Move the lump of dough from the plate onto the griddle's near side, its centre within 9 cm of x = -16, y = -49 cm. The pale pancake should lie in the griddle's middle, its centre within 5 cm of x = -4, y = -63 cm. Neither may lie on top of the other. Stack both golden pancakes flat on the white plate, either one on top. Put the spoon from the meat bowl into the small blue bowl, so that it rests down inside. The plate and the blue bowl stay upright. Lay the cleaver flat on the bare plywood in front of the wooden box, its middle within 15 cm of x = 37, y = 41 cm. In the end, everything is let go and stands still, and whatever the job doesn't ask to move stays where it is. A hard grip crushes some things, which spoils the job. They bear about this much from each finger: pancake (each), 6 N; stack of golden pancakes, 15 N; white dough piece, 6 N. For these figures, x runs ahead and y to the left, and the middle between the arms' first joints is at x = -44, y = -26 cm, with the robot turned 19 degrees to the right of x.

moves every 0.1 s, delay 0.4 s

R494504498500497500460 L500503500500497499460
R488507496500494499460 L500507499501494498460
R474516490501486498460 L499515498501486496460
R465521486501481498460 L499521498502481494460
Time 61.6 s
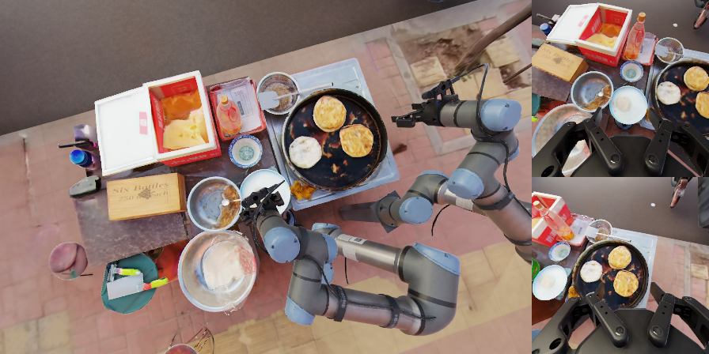C582 R619705341471586541585503553087 L488710261476588541586500551087

R452530481501473497467 L499528498502474492468
R446533479501471497477 L499531497503472490480
R441537478502468496488 L499533496503469490494
R442537478502468497500 L499533496503469490500
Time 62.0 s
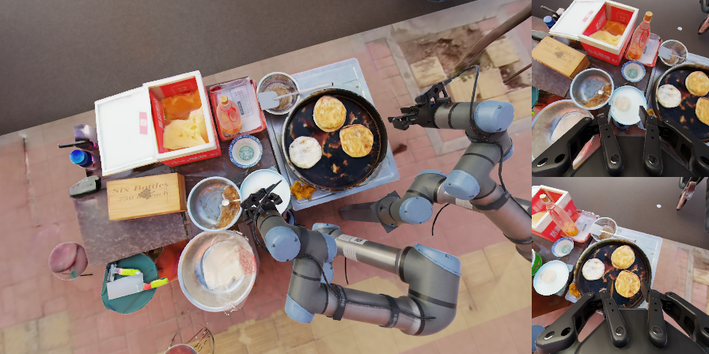C582 R613708339468587539579501561051 L488714260475588539580497560050

R443536478501468496500 L499534497502469490500
R443537477501468496500 L499534497502469489500
R442536477501469496500 L499535497503469490500
R442537477502468497500 L499535496503469490500
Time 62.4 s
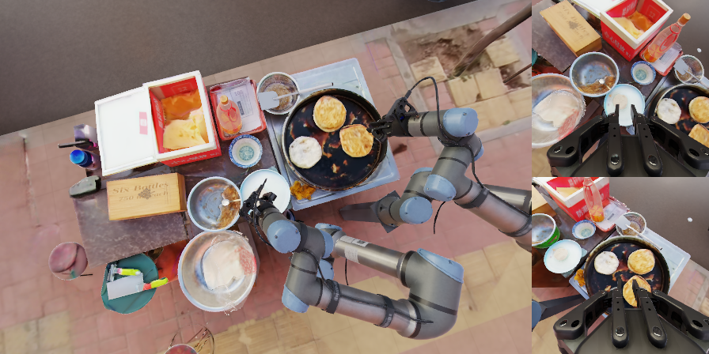C582 R594720331459587527552498586023 L488725259472590533553486584024

R442536477501468497500 L499535496503469490500
R443537477502468496500 L499534497503469489500
R443536477501469496500 L500534497503469490500
R443535477502469497500 L500534497503470490500
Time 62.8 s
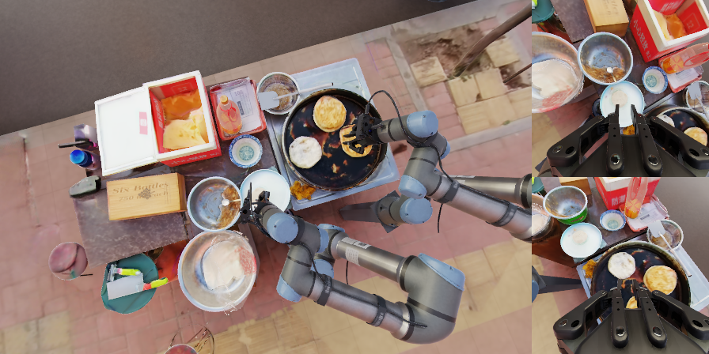C582 R573733323456589511514494599024 L487737258472593525515478596024

R443535478501468497500 L500534496502469490500
R442535478502468497500 L499534497502469490500
R442536478501468496500 L499534497502469490500
R443536477502468496500 L499535497503469490500
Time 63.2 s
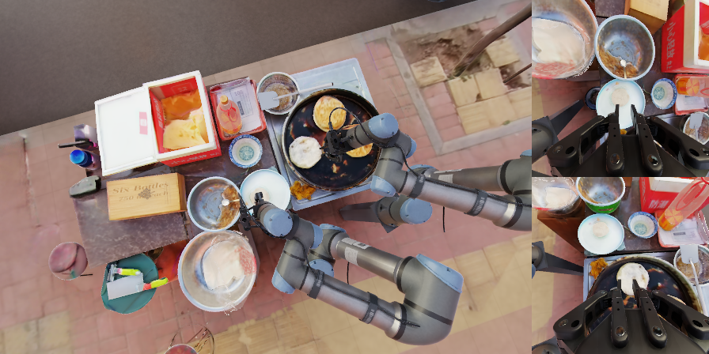C582 R553746314459591496475493596024 L487749257476595519474475593024

R443536478501468496500 L499535496503469490500
R443536478502468497500 L499534497503469490500
R443537478501469497500 L500534497503469490500
R444537477502468497500 L500534497503469489500
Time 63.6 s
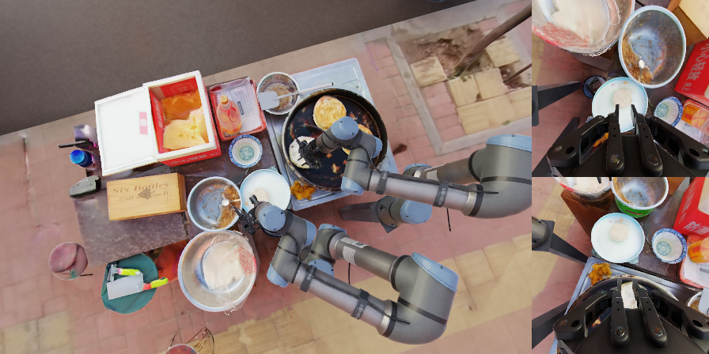C582 R533759306467593482439493579024 L487761256482597514438478575024

R444536477501469496500 L500534497503469489500
R444536478501468496500 L499534497503469490500
R449533480501472496500 L499531497502472491500
R454530483501474497500 L499528497502475492500
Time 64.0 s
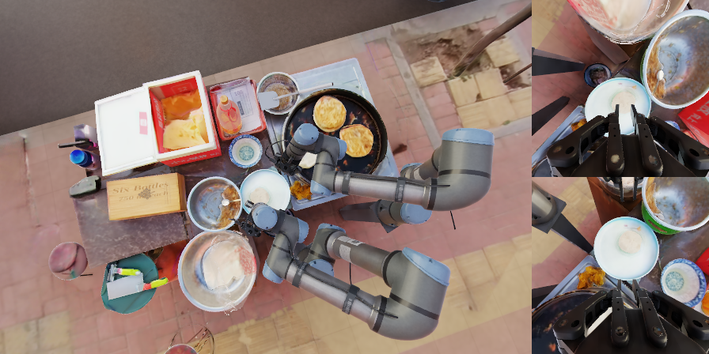C582 R512772297480594474413495548024 L487773255489599512412485545024

R468521488501482498500 L500519498502483494500
R477515492501487499500 L501514499501488496500
R491507496501495500500 L500506500501494498500
R495503498 L500503500500497499500
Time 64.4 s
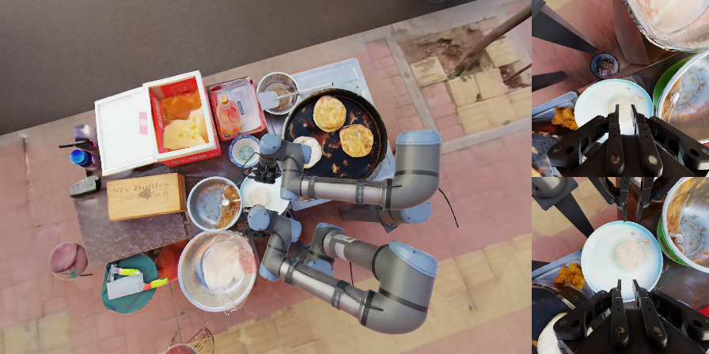C582 R493784289495595470401499512024 L486785253496599513401495509024

hold
hold
hold
hold
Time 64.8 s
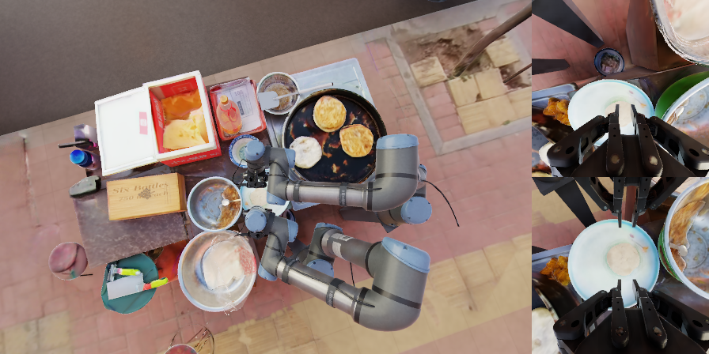C582 R486789286500596471400500498024 L486789253499599514400500495024

R501504501 L500504501
R502509502500502500500 L501508501
R504520503501503500500 L502519501500499500500
R505527504501504499500 L503526501500498500500
R504531503 L503530501500497500500
R503528502 L503528502
R502525502 L502523501
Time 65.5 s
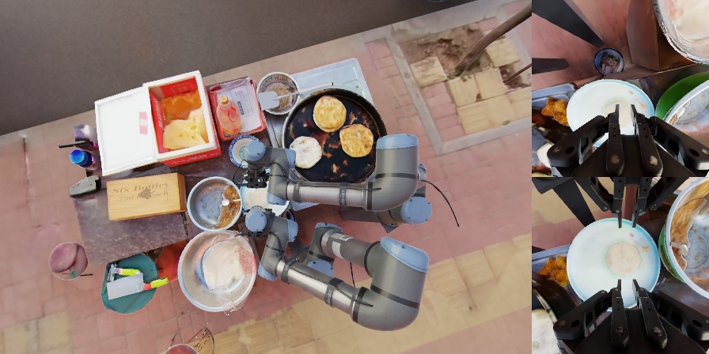C582 R486791287500596471400499499024 L486791253499599514400500495024

R502524501 L502520501
R501521500 L501514499
R501519500 L501512499
R501513498 L500507499
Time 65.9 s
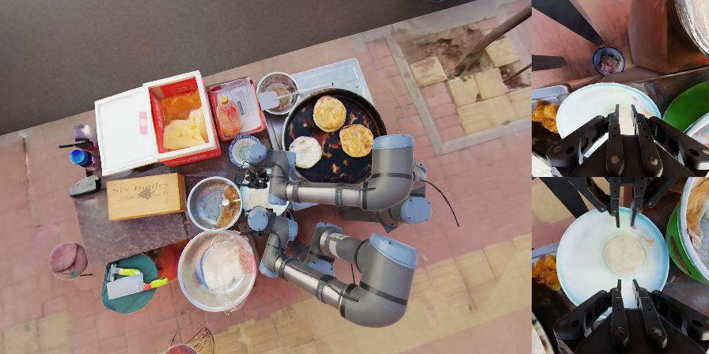C582 R487800287499596472400500502024 L487801254498599514400500492024

R501510495 L500505500
R501506493
R501504493
R501503495
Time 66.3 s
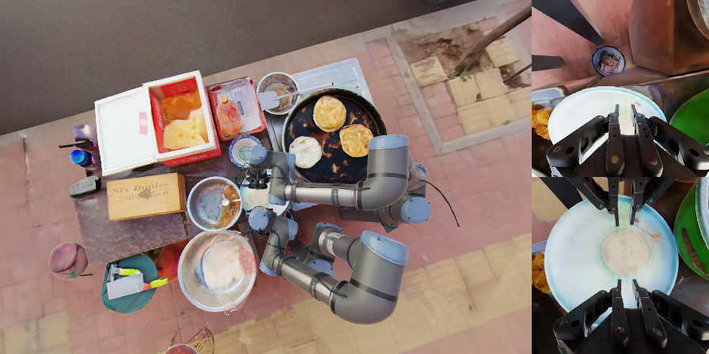C582 R487806287499596472400500502024 L488806254498599514400500492024

R501502496
R501501498
R501501499
hold
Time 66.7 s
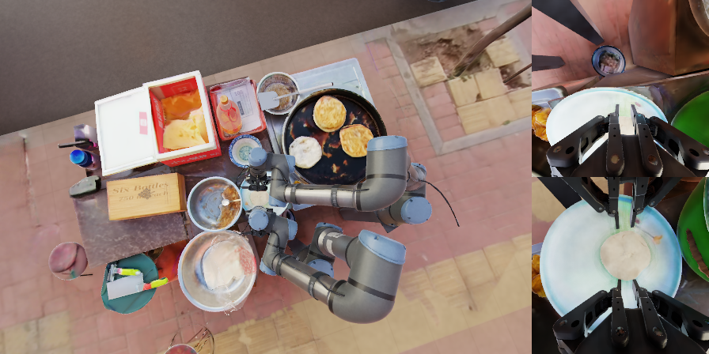C582 R487808285500596472400500502024 L487806254498599514400500492024

hold
R501501501 L500500502
R501500503 L500501504
R500500504 L500502506
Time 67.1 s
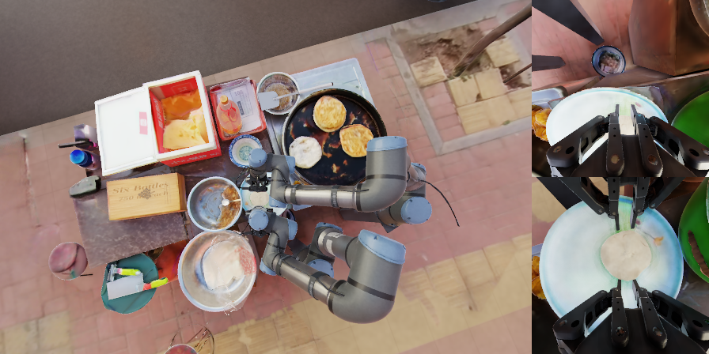C582 R487808285500596472400500502024 L487806254499599514400500492024

R500500505 L499502507
R499500503 L499501505
R500501502 L499500502
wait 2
R500501498 L499500502
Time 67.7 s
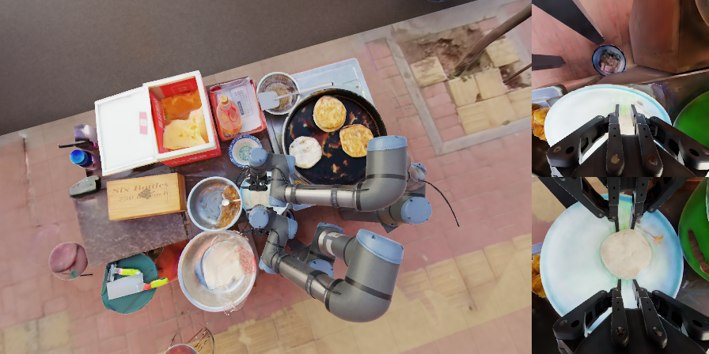C582 R487808286500596472400500502024 L488807256499599514400500492024

R500501495 L499500504
R500500495 L499500503
R500500496
R500496498 L499496501
R501492498 L500492501
R500483498 L499483501
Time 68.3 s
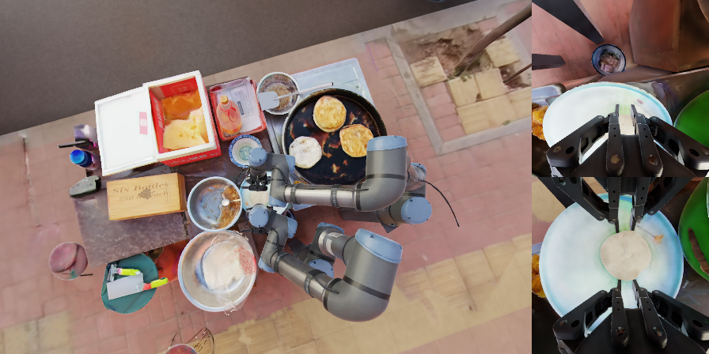C582 R487808285500596472400500502024 L488808257499599514400500492024

R499476498 L499478501
R499468498 L499470501
R499465498 L499466501
R499465499 L499466501
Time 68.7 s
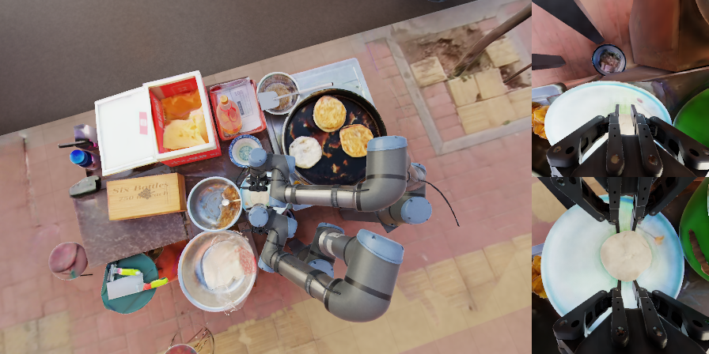C582 R488808285500596472400501502024 L488806257499599514400500492024

R499469499 L499470501
R499477498 L499479501
R499483499 L499484501
R499491498 L499493501
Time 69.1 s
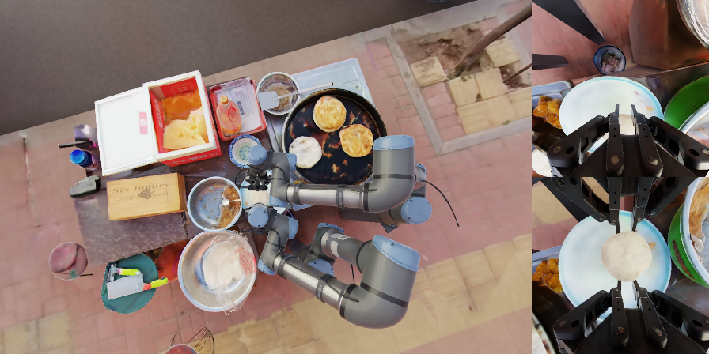C582 R488797285500596472400501502024 L488796257499599514400500492024

R499494498 L499496501
R499497498
R499497498
R499497498
